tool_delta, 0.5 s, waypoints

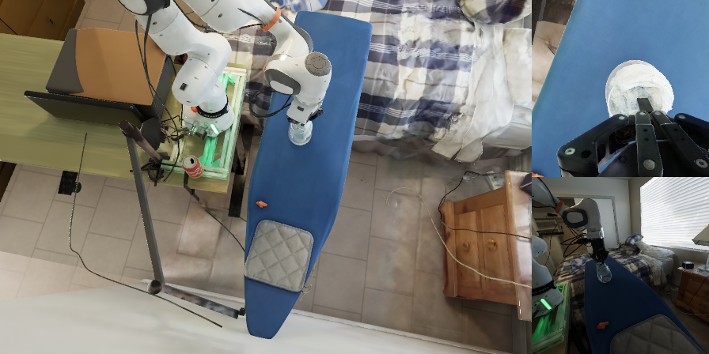R 132 1041 494, 0 100 -1, 97 0 26, 1. Camera 1140, 0 96 27, 100 0 0

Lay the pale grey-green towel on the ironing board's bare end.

R504495491500500501499
